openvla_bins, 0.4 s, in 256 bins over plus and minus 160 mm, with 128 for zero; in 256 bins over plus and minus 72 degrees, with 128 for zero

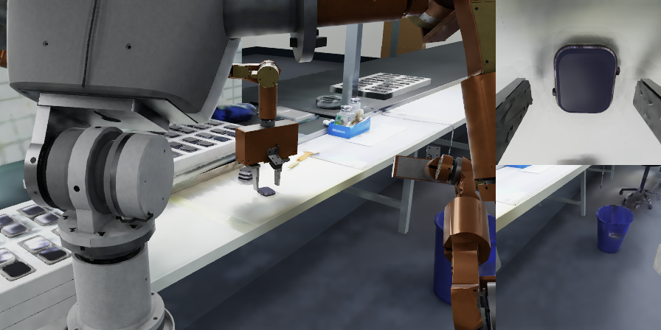R 405 18 1138, 24 4 97, 96 13 -25, 84. L 47 45 1268, 0 94 34, -85 18 -49, 55. Camera 500, 0 -94 -34

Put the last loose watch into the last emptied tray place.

128 128 128 128 128 128 254 128 134 130 128 128 128 82
